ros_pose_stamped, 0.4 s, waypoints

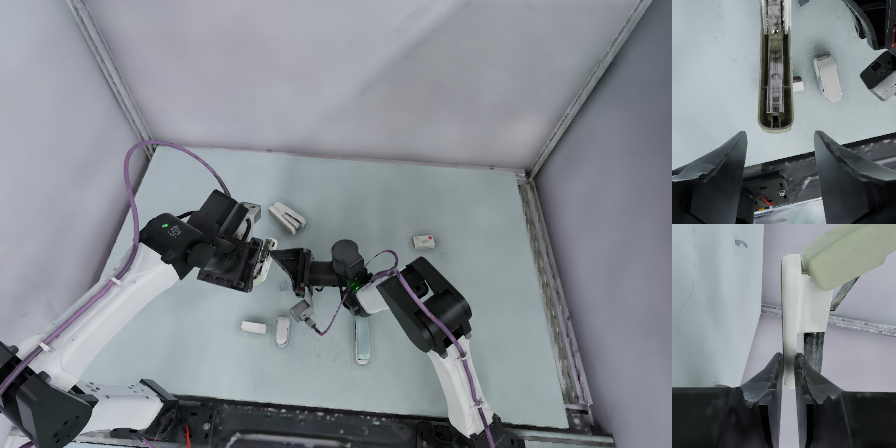R 353 126 98, 1 99 -11, -13 11 99, 9. L 243 173 199, 35 -14 -93, -21 -97 7, 49. Camera -84 -28 938, 54 2 -84, 7 -100 2
right_pose: {position: {x: 0.3526, y: 0.1256, z: 0.0983}, orientation: {x: -0.046, y: 0.744, z: 0.665, w: 0.045}}
right_gripper: {position: 0.0092}
left_pose: {position: {x: 0.2428, y: 0.1734, z: 0.1991}, orientation: {x: 0.976, y: -0.099, z: 0.186, w: 0.053}}
left_gripper: {position: 0.0487}

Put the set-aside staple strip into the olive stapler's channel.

right_pose: {position: {x: 0.3528, y: 0.1252, z: 0.0985}, orientation: {x: -0.049, y: 0.742, z: 0.667, w: 0.047}}
right_gripper: {position: 0.0000}
left_pose: {position: {x: 0.2654, y: 0.2046, z: 0.2386}, orientation: {x: 0.953, y: -0.069, z: 0.259, w: 0.138}}
left_gripper: {position: 0.0495}
